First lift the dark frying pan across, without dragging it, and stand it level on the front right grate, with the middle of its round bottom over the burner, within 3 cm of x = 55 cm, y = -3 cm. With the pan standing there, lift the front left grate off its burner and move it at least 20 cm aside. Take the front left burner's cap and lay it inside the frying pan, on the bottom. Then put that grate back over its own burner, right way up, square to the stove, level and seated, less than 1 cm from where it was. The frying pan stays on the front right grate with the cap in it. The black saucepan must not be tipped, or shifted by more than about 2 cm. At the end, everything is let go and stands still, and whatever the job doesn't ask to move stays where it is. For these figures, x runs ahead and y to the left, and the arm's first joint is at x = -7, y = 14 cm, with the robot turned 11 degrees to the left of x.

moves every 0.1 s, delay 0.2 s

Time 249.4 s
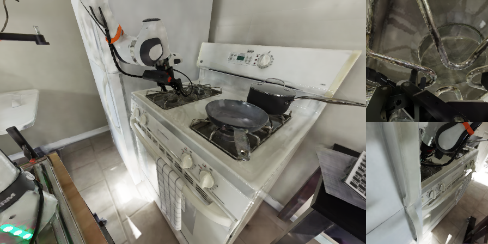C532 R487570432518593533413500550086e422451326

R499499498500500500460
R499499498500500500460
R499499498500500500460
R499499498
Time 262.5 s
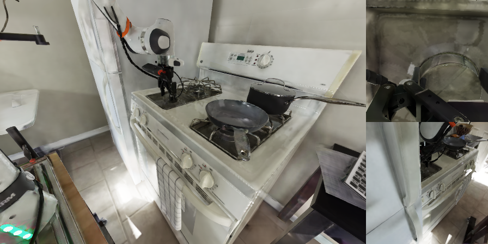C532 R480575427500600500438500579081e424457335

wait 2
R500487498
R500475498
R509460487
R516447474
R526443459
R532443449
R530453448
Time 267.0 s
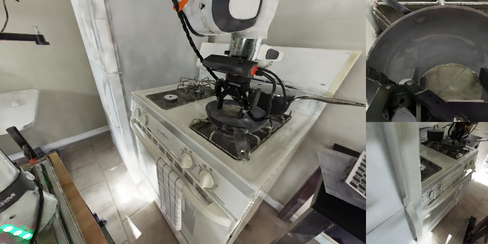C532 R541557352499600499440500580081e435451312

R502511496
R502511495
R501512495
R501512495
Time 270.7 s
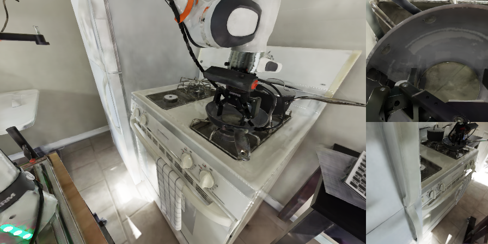C532 R542563350500600500438500578088e436452313

R495443515501502499500
R492454528502502498500
R490470535502502498500
R489486542502501498500
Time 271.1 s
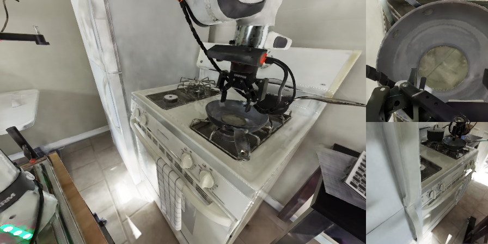C532 R543548352501600501438500578088e434450311

R490496545502501498500
R491501547502502497500
R495502549503502496500
R498503550503502495500
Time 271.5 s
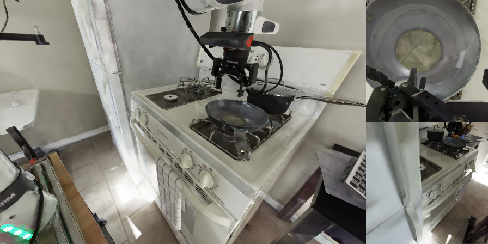C532 R539542364504600503438500579088e431449312

R499504550503502495500
R500505551503502494500
R501505551503502494500
R501505552503502495500
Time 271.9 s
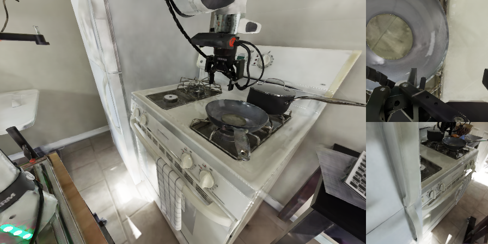C532 R536542379508600506439500579088e430450315

R501505552503502495500
R502505552503502495500
R502505553503502495500
R502505553503502495500
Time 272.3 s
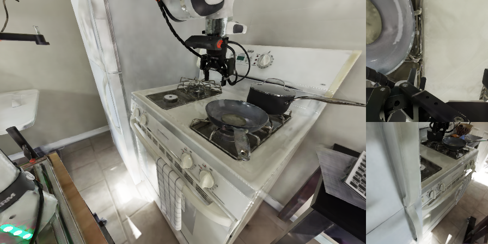C532 R534542393512599509440500580088e430451319

R502505554503502494500
R502505554504502494500
R501505554504502494500
R501505554504502495500
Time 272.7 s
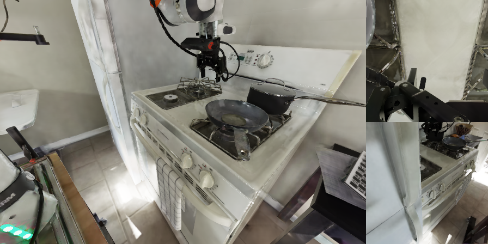C532 R532542408517598512441500581088e431454324

R501505554503502495500
R501505554503502495500
R502505555504502495500
R502505556504502495500
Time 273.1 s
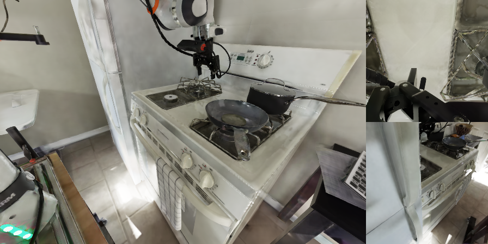C532 R530543422521597515442500581088e432458330

R502506556504502494500
R502506556504502494500
R501507557504502494500
R502510554503502495500
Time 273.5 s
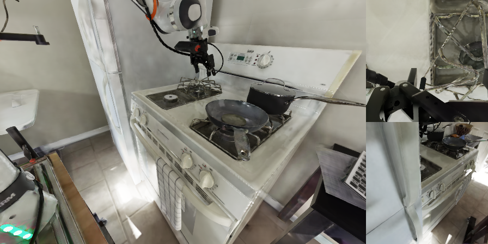C532 R529543437526595518443500582088e432463337

R504512548502501496500
R505513541502501497500
R506512534
R505511528
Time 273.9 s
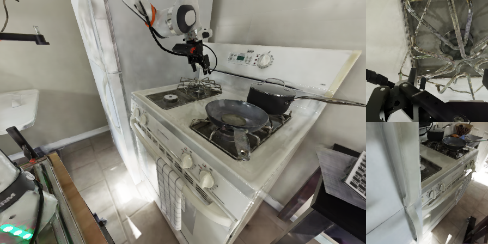C532 R527544451529593521443500582088e433470343

R504508519
R503508516
R501508514
R501508513
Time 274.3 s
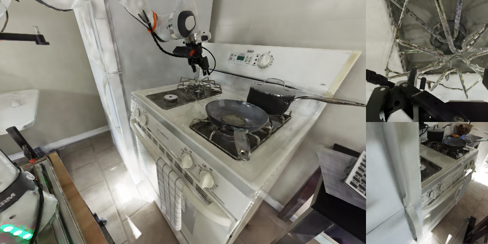C532 R528546458531593522443499582088e435476348

R500509513
R499510513
R499510513
R499509512
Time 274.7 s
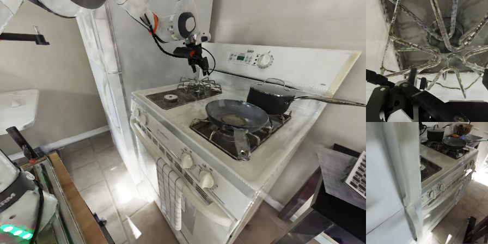C532 R528547460531592522443499582088e436479350

R499508509
R500506507
R499505505
R499505504
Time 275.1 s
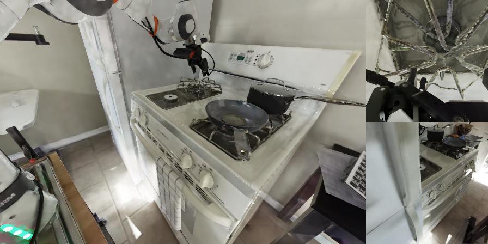C532 R528548462531592522443499582088e436481351

R499505503
R499505503
R500504502
R500502501
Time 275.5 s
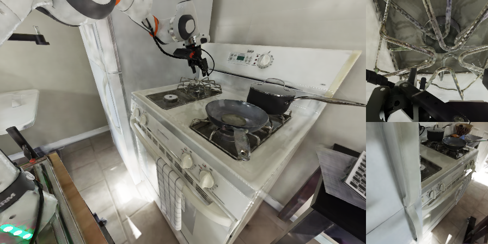C532 R528549463531593522444500583088e437483352

hold
hold
R501498499
R500499499
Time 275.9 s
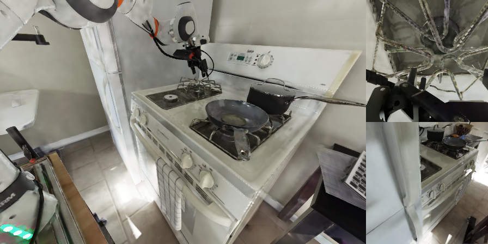C532 R528550464531593521444500583088e437484352

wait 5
R503508501500500499500
R505515503
R505515504
R506517506
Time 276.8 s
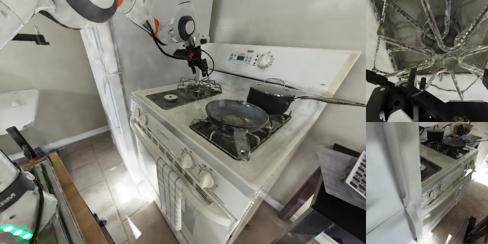C532 R528550464531593521444500583088e437484353

R507515507
R507513508503499498500
R507510508503499498500
R507509507503499498500
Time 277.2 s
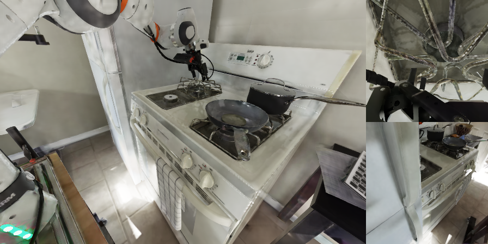C532 R528556463531593519444501583088e438487353

R506508506503499498500
R506508506503499499500
R505508505
R505507504
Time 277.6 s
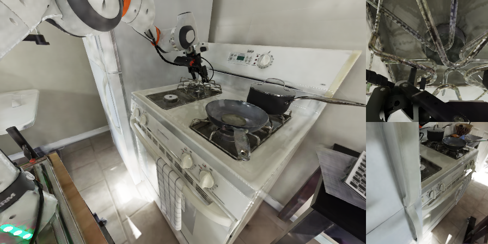C532 R529559464531593520444501583088e438488354

R504505504
R504503504
R504502503
R504502503
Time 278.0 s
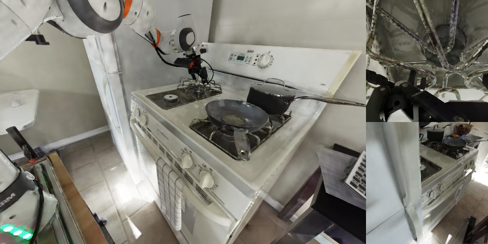C532 R529561464531593520444501583088e438489354

R504501503
R504501503
R502501502
hold
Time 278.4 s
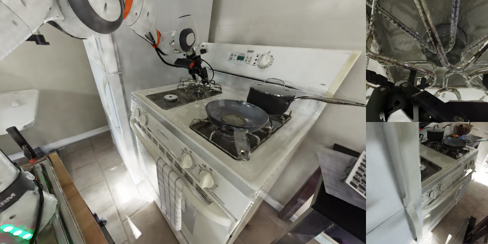C532 R530561465532593521444501583088e438489354

R498500502
R497499501
R498500501
R498499500
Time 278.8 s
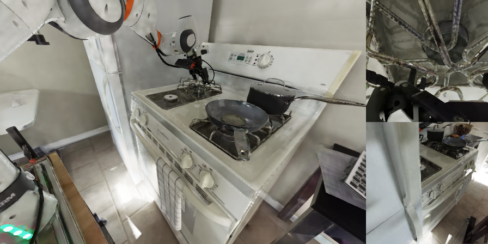C532 R531561465532592522444500583088e439490354

hold
R499499499500500500460
R500499499500500500460
R499499499500500500460
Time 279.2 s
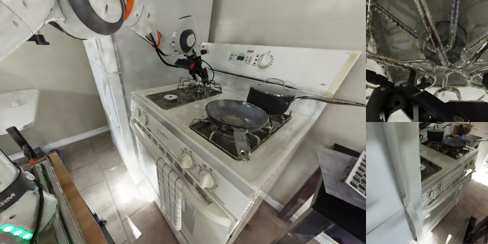C532 R530561465532592522444500583088e439490354

R500499499499500500460
R499500499499500500460
R499500499499500500460
R499500499499500500460
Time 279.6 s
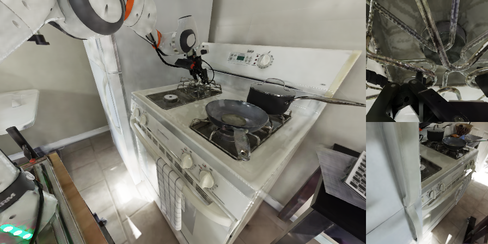C532 R530561465532592522444500583073e439490354

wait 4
R498487498
R498475498
R487470489499496500490
R477466482500493500490
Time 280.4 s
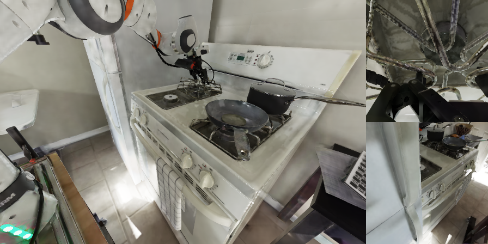C532 R530561465532592522444500583073e439489354

R470467476500491500490
R462473470500490500490
R458480465500489500490
R455486461500488500490
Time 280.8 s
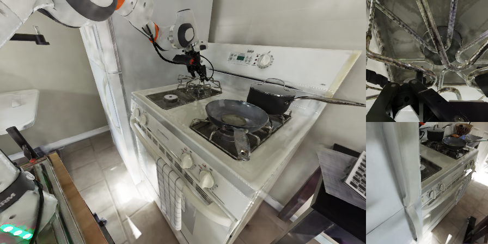C532 R526556462529593522439501579073e436482351

R464489467500491500490
R464489466500491500490
R464488466501490499490
R462488465501488499490
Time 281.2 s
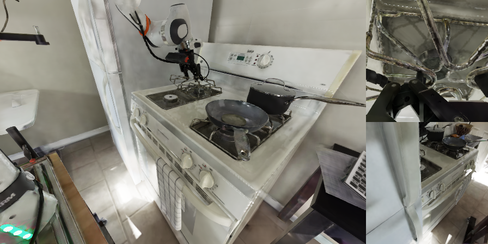C532 R515554454525594523431501573072e431468344

R470487471502491499490
R469486470502491499490
R468486469503490499490
R464486467503489500490
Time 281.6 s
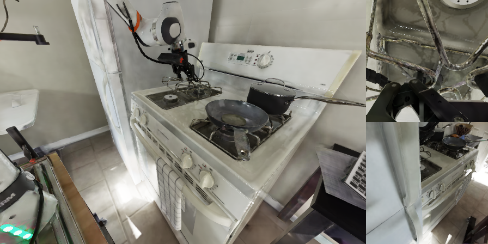C532 R506555447522595523425501566072e427461338

R472486473503492500490
R474490474503493499490
R477493477504493499490
R479497480504493499490
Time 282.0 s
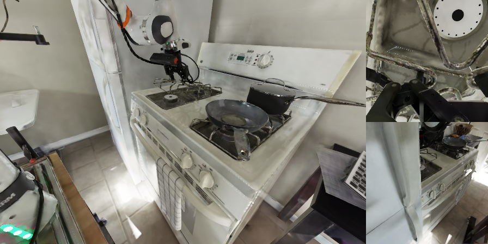C532 R495555439518596524418501557071e422453330

R482497482504494499490
R487495486504496499490
R493494491504498498490
R498494495504499498490
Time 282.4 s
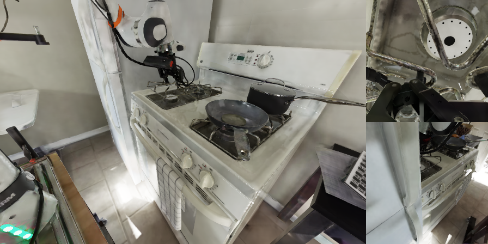C532 R488559433515596524414501551071e419450326

R501494498504499498490
R503495500504500498490
R503495501505500498490
R504496502505500498490
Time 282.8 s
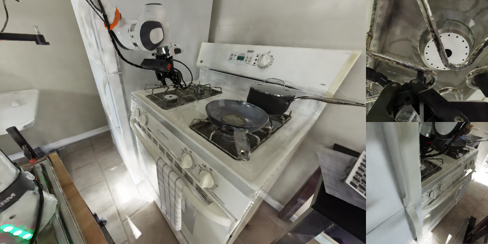C532 R485561431515596524413501550071e419449324

R504495503505500498490
R505492504504500498490
R506490505504500498490
R506489506504500498490
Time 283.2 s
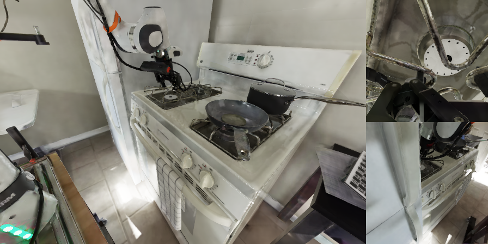C532 R484564430515596524413501549071e419449324

R507488506504501498490
R507488506504501498490
R506490504504501499490
R504492502
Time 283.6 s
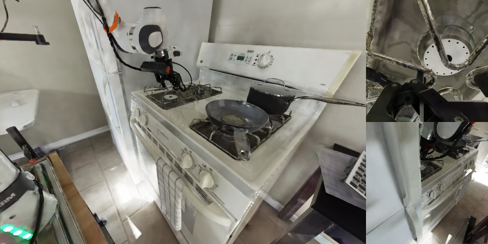C532 R484563430515596525413501549071e419449324

R501494501
R499496500
R498498500
hold
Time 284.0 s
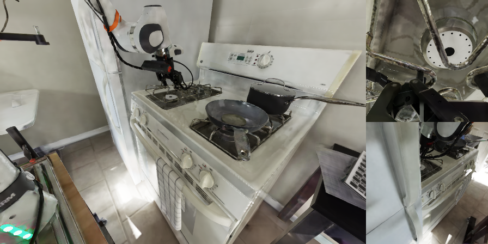C532 R486561431516595528414500550071e419449324

R499501499
R499502498
R500502498
hold
hold
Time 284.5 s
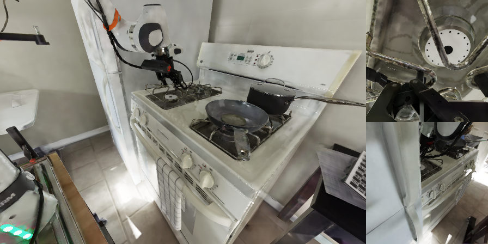C532 R486561431516595528413500550071e418449323

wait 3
R500506500
R500512501
R501516501
R502515502
R503515504
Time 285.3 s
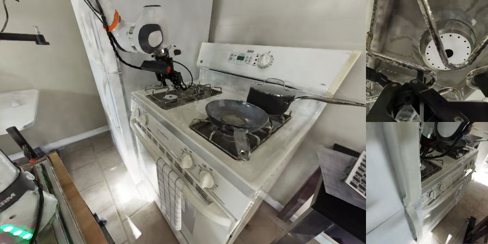C532 R486562430516595528413500550071e419449323

R503515505
R504515506
R504515506
R504516506
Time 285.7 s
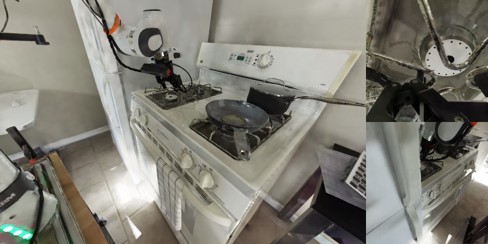C532 R485565430516595528413500550071e419450324

R504513506
R503510505
R503507505
R503505505
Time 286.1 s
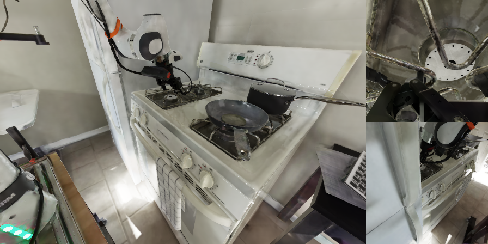C532 R485568430516595528413500550071e420450326

R503505505
R503505505
R503505505
R503504504
R502502504
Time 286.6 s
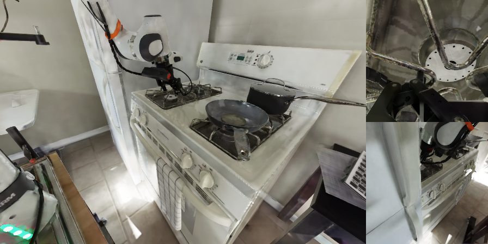C532 R486569430516595528413500550071e420451326

R502500504
R502499503
R501499502
hold
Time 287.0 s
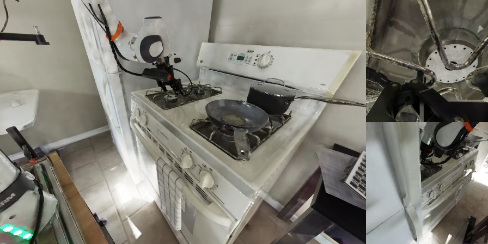C532 R486569431516595528413500550071e421451327

hold
hold
hold
R499500499500500500518
R499500499500500500518
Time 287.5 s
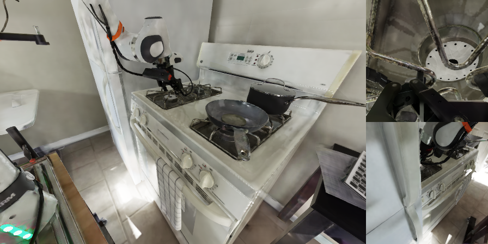C532 R486569431516594528413500550071e421452327

R499500499500500500518
R499500498499500500512
R498503497
R497504495
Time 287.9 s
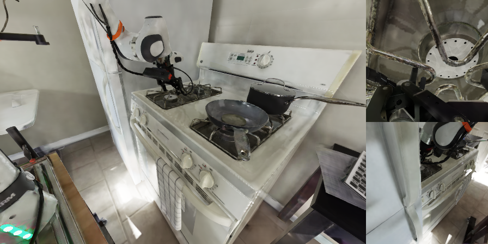C532 R487569432516594529413500550085e421452327

R497504495
R497504495
R497504495
R498503496
R498502498
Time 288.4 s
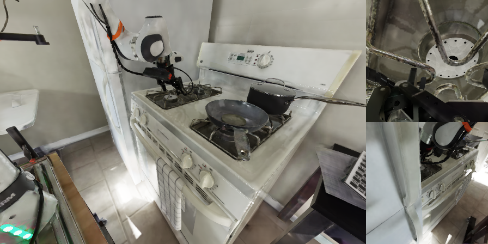C532 R487569432516594529413500550088e421452327

hold
R498489496
R498479493
R495460487
